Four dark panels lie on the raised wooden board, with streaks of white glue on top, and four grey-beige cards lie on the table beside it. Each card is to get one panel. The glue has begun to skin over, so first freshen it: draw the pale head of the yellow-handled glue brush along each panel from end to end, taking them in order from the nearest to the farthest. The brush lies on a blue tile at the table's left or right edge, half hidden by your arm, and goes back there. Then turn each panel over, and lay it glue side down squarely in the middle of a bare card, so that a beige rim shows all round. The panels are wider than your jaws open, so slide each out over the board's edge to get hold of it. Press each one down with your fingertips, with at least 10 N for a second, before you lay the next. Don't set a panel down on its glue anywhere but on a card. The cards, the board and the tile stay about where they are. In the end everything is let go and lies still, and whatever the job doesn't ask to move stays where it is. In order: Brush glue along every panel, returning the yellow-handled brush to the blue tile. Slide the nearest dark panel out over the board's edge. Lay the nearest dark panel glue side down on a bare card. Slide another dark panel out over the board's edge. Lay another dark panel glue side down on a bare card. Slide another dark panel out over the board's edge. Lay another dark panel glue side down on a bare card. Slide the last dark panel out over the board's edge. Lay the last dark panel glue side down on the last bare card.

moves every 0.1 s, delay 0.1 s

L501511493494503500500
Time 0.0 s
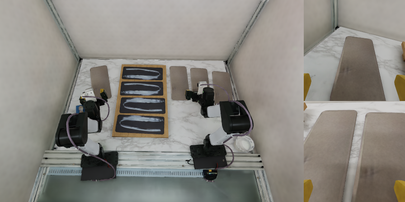C561 R573732402486548587599506513093 L413713387475517595596490526093

L503523487488506500500
L500529472480511499460
L495529461476514498460
L484521450475516498472
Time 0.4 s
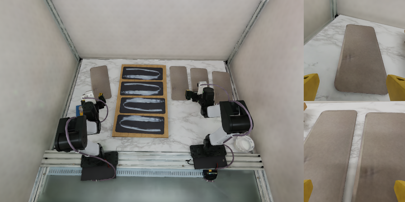C561 R573732402486548587599506513093 L412718382479528594597492524064

L482523443472519497492
L483526436471518496500
L489520437473518495500
L498512445478516496500
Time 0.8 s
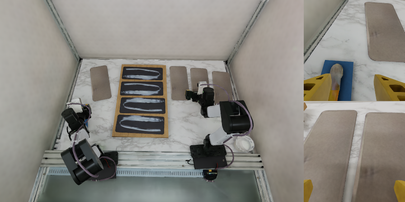C561 R573732402486548587599506513093 L397721364481548586597497524047

L504506453483514497500
L508501470490511499500
L506495483495507501500
L506491494499506502500
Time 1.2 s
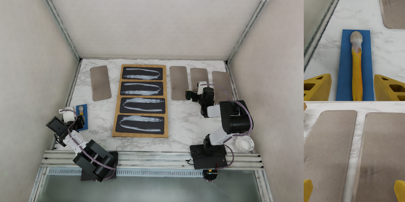C561 R573732402486548587599506513093 L392724350485563576598499520047

L504488500502505502500
L502487503503504502500
L501486504503504502500
L501486504503504502500
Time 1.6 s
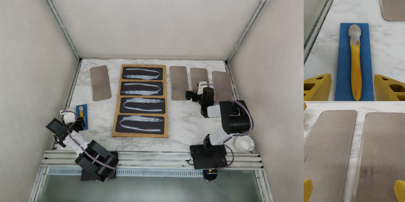C561 R573732402486548587599506513093 L393725348486565575598500519047

L501486504503504501500
L501488503503503501500
L501493502502502500500
L502497501
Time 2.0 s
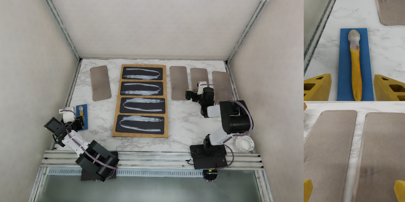C561 R573732402486548587599506513093 L393722349487563577599501516047

hold
hold
hold
hold
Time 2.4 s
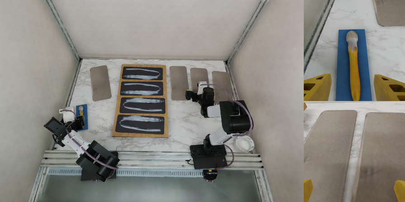C561 R573732402486548587599506513093 L393721349488562577599500515047

L496503502501498502500
L493505505502496503500
L489508511505494505500
L486512516507493505500
L488520521507492504500
L487521525509491505500
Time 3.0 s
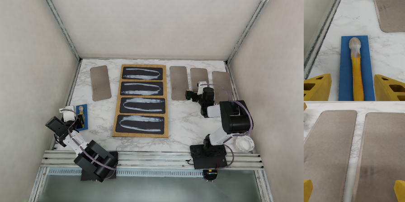C561 R573732402486548587599506513093 L392722352485558580599503516047

L489523523508491504500
L489523519507491504500
L489516514507492505500
L491515510505494505500
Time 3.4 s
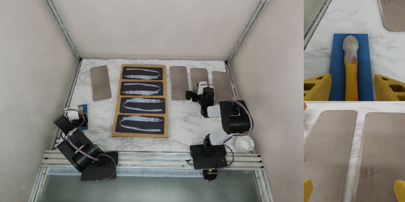C561 R573732402486548587599506513093 L392733359485557581598499518047

L493514505504495504500
L495514503503495504500
L497512501502496503500
L498510501501497502500
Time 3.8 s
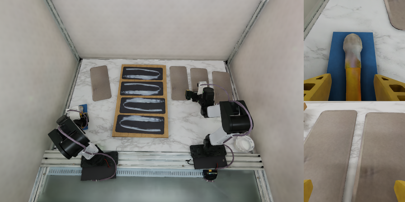C561 R573732402486548587599506513093 L391739361484556581598500519047

L497506501501497501500
L498505500
L499503500
L499502500
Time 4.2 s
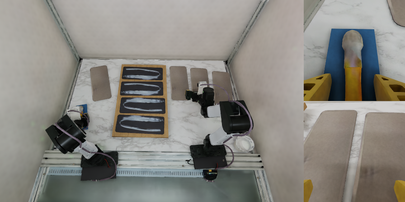C561 R573732402486548587599506513093 L391741361484556581598500519047

L499502499
L499502499
L500502499
L500503498
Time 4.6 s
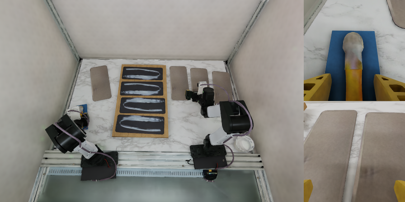C561 R573732402486548587599506513093 L390740362483555582598500520047

L500504497
L500504496
L501502497
hold
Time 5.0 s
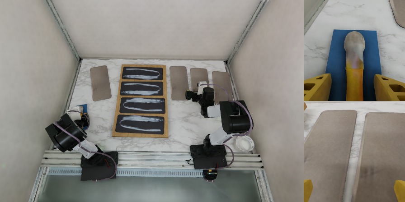C561 R573732402486548587599506513093 L390741362481555582598500522047

hold
hold
hold
L501501499499501500460
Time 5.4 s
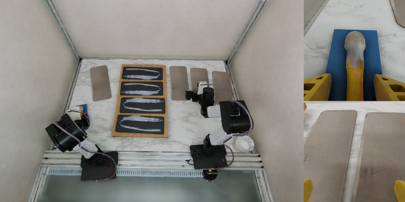C561 R573733402486548587599506513093 L390741362481555581598501522047

L501501499499501500460
L502501499499501499475
L502501499499501499481
L501501500499501499481
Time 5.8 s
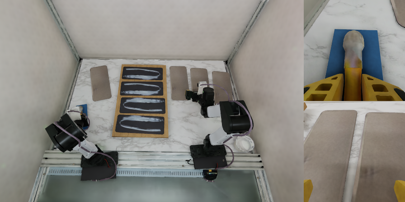C561 R573733402486548587599506513093 L390741362481555581597501522020

L501501500500501499481
L502498500
L502495500502501498490
L505492499503502497490
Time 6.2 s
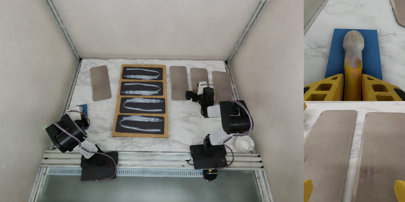C561 R573733402486548587599506513093 L390741361481555581597501522020

L506490499504502496490
L510484498502502494490
L513480497499501491490
L525476494492501487490
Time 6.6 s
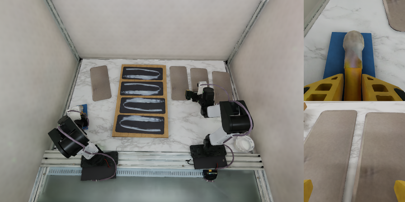C561 R573733402486548587599506513093 L392737361483554582598499521020

L534476493486501483490
L548475493479503479490
L557478488474503476490
L565482484471502475490
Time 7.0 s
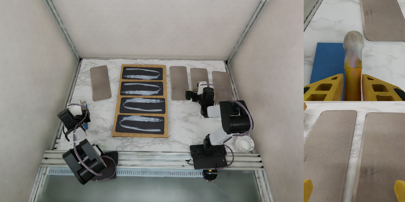C561 R573733402486548587599506513093 L403724362494560580598491515020

L568482481471501475490
L568485481474500478490
L565485482477499480490
L566489482481497482490
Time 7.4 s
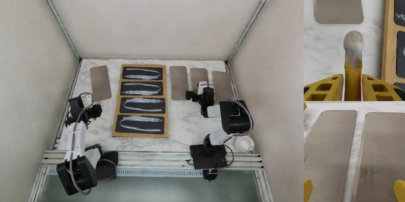C561 R573733402486548587599506513093 L426716360517576563596472507020

L566489484484496483490
L568490483487496484490
L569487483489495484490
L571484482491495483490
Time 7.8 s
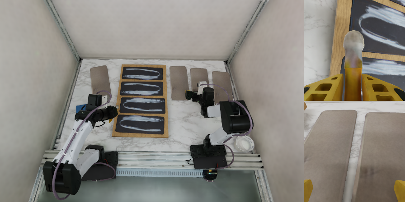C561 R573733402486548587599506513093 L452715353535582546591458506020

L572481482492495482490
L574480482492496481490
L577478484492497480490
L580478488493498480490
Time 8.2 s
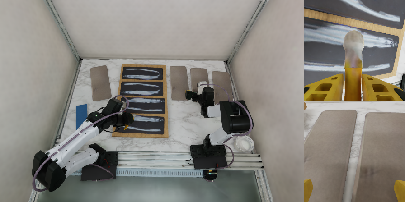C561 R573733402486548587599506513093 L475714340549582530585447505020

L582478490493498479490
L577482496495498481490
L571485500497497483490
L558491506500496486490
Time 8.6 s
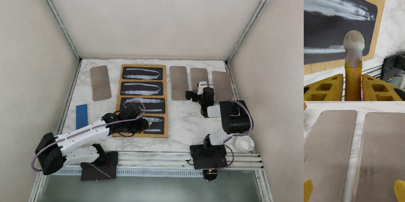C561 R573733402486548587599506513093 L497715331560579517579439508020

L548496508502496489490
L535499511503496492490
L527503511504496495490
L520501511504497496490
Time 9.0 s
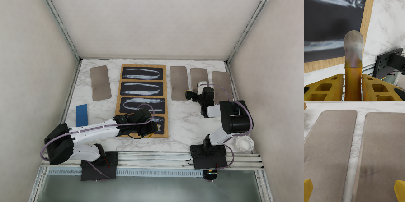C561 R573733402486548587599506513093 L507719329563576514576436511020

L515499509504498496490
L512497509503498496490
L510497509503498497490
L508498508503498497490
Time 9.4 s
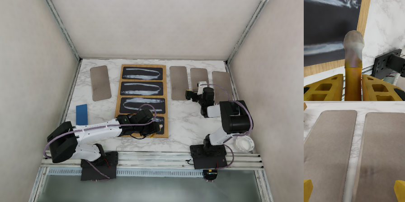C561 R573733402486548587599506513093 L510720329564575514575434510020

L508498507503498498490
L508498507503498498490
L507498507502498498490
L506498507502498498490
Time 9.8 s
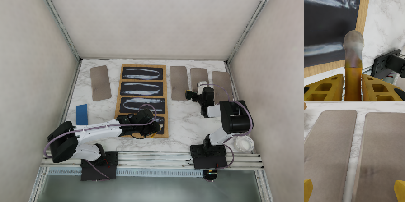C561 R573733402486548587599506513093 L510720330564575515575434510020

L505497506502498498490
L504497504
L502498502
hold
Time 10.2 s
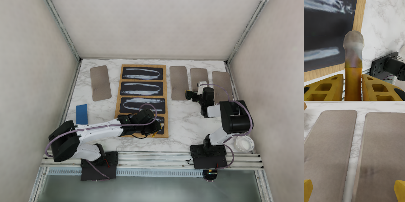C561 R573733402486548587599506513093 L512719331565574517573433510020

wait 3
L500503500
L500505500
L500508500500500499490
L499511501
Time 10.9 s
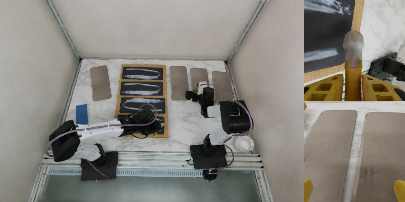C561 R573733402486548587599506513093 L512719331566573518573432510020

L495514500
L493515499500501500490
L488513496500502500490
L485510494499504500490
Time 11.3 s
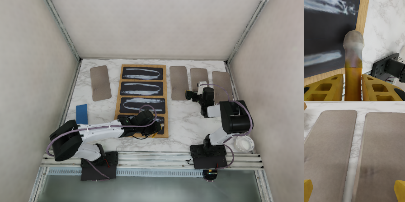C561 R573733402486548587599506513093 L512722331566573518572432510020

L477511493498504502490
L468514492497504505490
L461515491496504506490
L458517489496505507490
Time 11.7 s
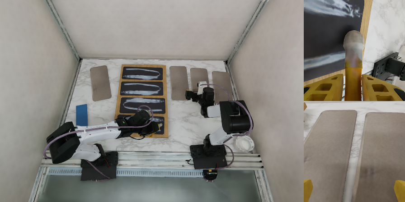C561 R573733402486548587599506513093 L508723332568571519571430508020

L455518487495506507490
L453520484494506507490
L451521482493507507490
L450522480493507508490
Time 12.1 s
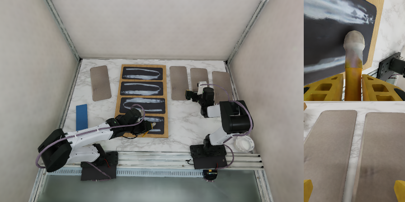C561 R573733402486548587599506513093 L498723333569570519570429507020

L450522479492507508490
L450522476491508508490
L451521475491508507490
L452520474490508507490
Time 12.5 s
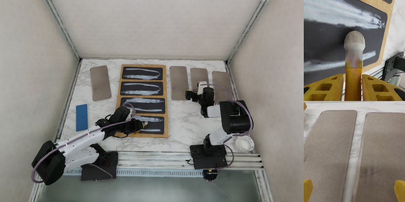C561 R573733402486548587599506513093 L486723335568570520571430506020

L456517473491509506490
L458515474491509505490
L461513473491509504490
L461511473490508504490
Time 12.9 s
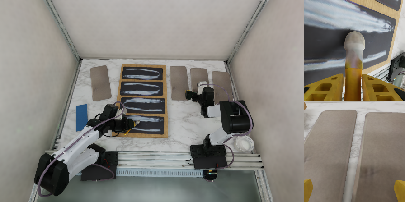C561 R573733402486548587599506513093 L474723336568571520572430503020

L462510472490508503490
L461509472490507504490
L463507474491506503490
L465505475491506503490
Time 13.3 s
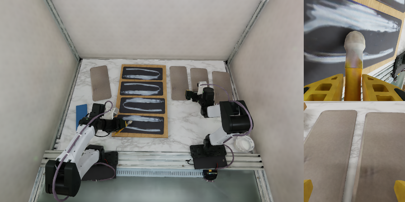C561 R573733402486548587599506513093 L463723336568571520572430502020

L467504476490505503490
L469502476489504503490
L474496476489503503490
L479489476488502503490
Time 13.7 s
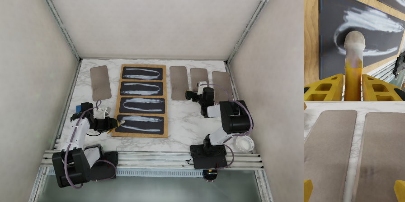C561 R573733402486548587599506513093 L452723337568571519571430505020

L487479481489499504490
L496469488490497502490
L511466503494491499490
L522468515497485498490
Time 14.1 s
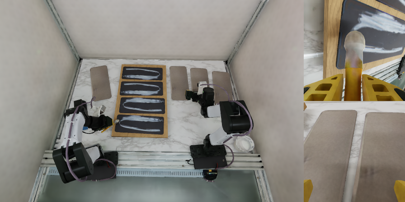C561 R573733402486548587599506513093 L446718338562577517577436510020

L544477523499480496490
L556483535501475494490
L568486542502473492490
L571491545501470491490
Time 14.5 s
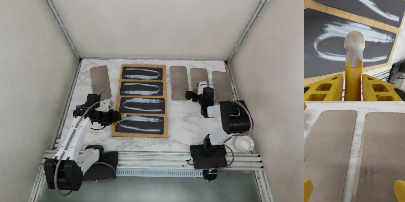C561 R573733402486548587599506513093 L461712343559577524576437513020

L571491547501470490490
L571489549502470490490
L571487549503471491490
L574480549506474491490
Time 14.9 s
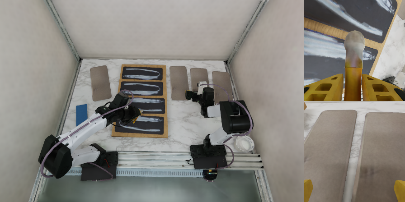C561 R573733402486548587599506513093 L486715351556577531572437529020

L570483545506477492490
L564489539505481493490
L551497529504486495490
L541502521503491496490
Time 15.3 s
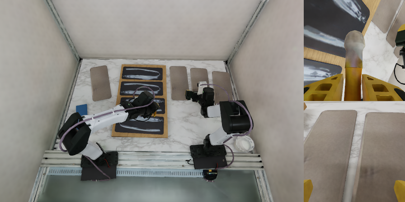C561 R573733402486548587599506513093 L510715361553574542564433538020

L526505513502495497490
L518507508501498498490
L509505504501499499490
L505502502500500500490
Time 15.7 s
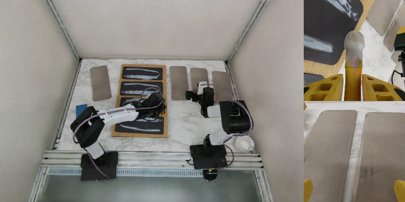C561 R573733402486548587599506513093 L518719363551574544562433540020

L503499502
L502498502
L502498503
L502498503
L502498502
L502498502
L502497502
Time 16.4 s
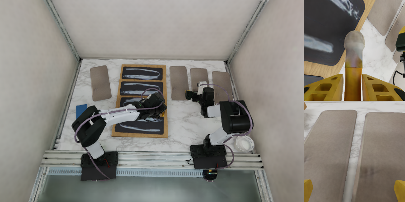C561 R573733402486548587599506513093 L519720363551574543562433540020

L501497502
hold
hold
hold
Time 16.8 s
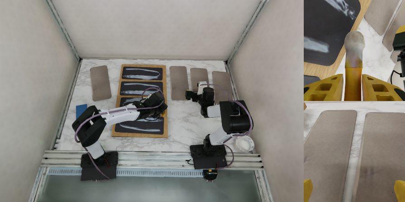C561 R573733402486548587599506513093 L519719364552573544562432540020

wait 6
L497506498499500502490
L495511497
L495514497
L494516497
L492517497499501501490
L490517496
L487512496501501499490
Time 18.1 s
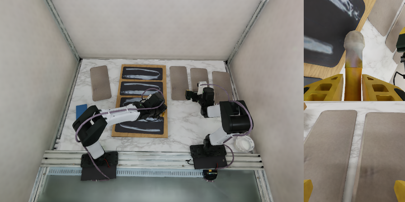C561 R573733402486548587599506513093 L519721363551574543563433540020

L485505496502501498490
L478505496501500498490
L471505496500499500490
L465507496500498501490
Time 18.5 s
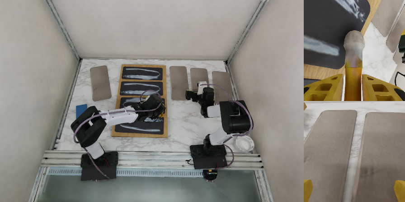C561 R573733402486548587599506513093 L516723363552572545561431540020

L462508494499498501490
L460510493499498501490
L458512492499498502490
L458513490498498503490
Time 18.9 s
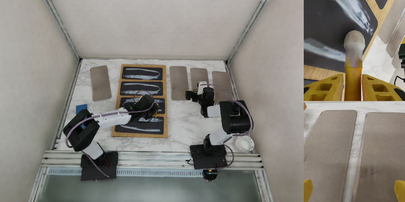C561 R573733402486548587599506513093 L507723363551571548558430542020

L456515489497498504490
L454518487496499505490
L452520485494499505490
L452521483494499506490
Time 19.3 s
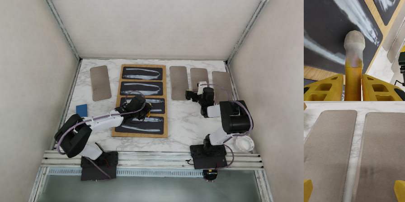C561 R573733402486548587599506513093 L496723364550570551555429543020

L452522482493499506490
L453523481493499506490
L453524480492499506490
L454524479492499506490
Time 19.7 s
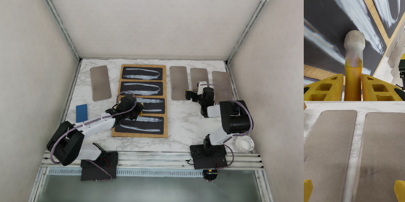C561 R573733402486548587599506513093 L485723364548570553553429546020

L455525479492499505490
L456525478492499505490
L457524478492500505490
L458523480492499505490
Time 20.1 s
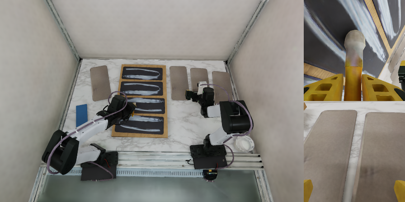C561 R573733402486548587599506513093 L473723364546569556551428548020

L460520481492499504490
L465516483492499504490
L468512485493499503490
L475505484492499503490
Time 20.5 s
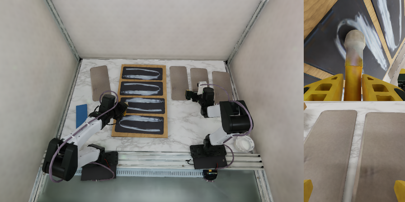C561 R573733402486548587599506513093 L462723365542570557549429551020

L479498484492499503490
L488485488494499503490
L496473495497499502490
L515467510501501501490
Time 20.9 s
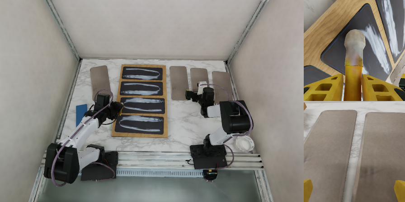C561 R573733402486548587599506513093 L456721364538574555548433557020

L529467522504503500490
L549481530503506499490
L560493534501507499490
L567498538501507499490
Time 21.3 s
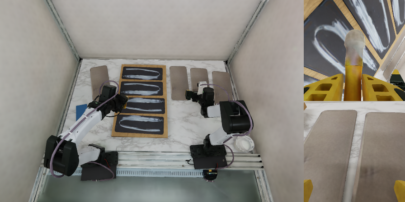C561 R573733402486548587599506513093 L467712371540575553553434553020

L570495542502507498490
L570494543503508498490
L569497541502508498490
L566499537502508497490
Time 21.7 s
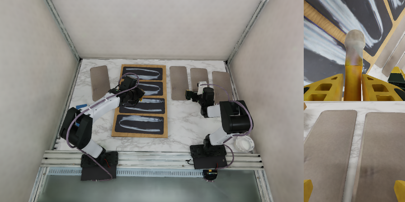C561 R573733402486548587599506513093 L489715384544577546559436549020

L563501533502508497490
L552503526503506497490
L545504520504505496490
L532507510503504497490
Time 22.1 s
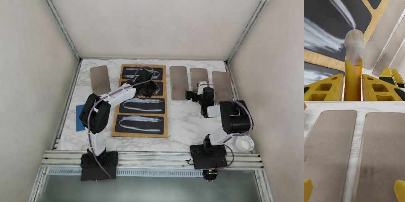C561 R573733402486548587599506513093 L509717395548576544563435543020

L524508506502503497490
L516504503502502497490
L512500502502502497490
L509497502503502497490
